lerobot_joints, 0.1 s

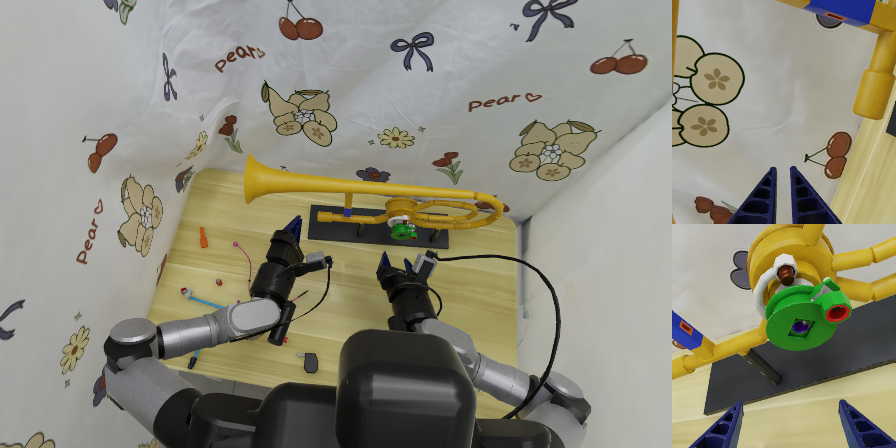R joints -30 -40 56 -124 19 69 8, 443 -77 179, 89 15 -43, -5 -90 -43, 60. L joints -38 59 -69 -110 -46 52 50, 514 170 205, 95 -25 -18, -25 -26 -93, 11. Camera 20 56 1292, 41 2 -91, 7 -100 1
{"right_j1.pos": -29.5, "right_j2.pos": -39.5, "right_j3.pos": 55.7, "right_j4.pos": -124.4, "right_j5.pos": 18.9, "right_j6.pos": 68.6, "right_j7.pos": 7.8, "right_grip.pos": 58, "left_j1.pos": -38.1, "left_j2.pos": 59.3, "left_j3.pos": -69.1, "left_j4.pos": -109.6, "left_j5.pos": -46.1, "left_j6.pos": 52.0, "left_j7.pos": 50.2, "left_grip.pos": 10}

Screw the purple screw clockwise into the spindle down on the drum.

{"right_j1.pos": -32.7, "right_j2.pos": -42.2, "right_j3.pos": 56.7, "right_j4.pos": -127.6, "right_j5.pos": 10.8, "right_j6.pos": 69.0, "right_j7.pos": 0.2, "right_grip.pos": 58, "left_j1.pos": -37.4, "left_j2.pos": 59.2, "left_j3.pos": -66.7, "left_j4.pos": -109.2, "left_j5.pos": -39.1, "left_j6.pos": 54.6, "left_j7.pos": 48.3, "left_grip.pos": 21}
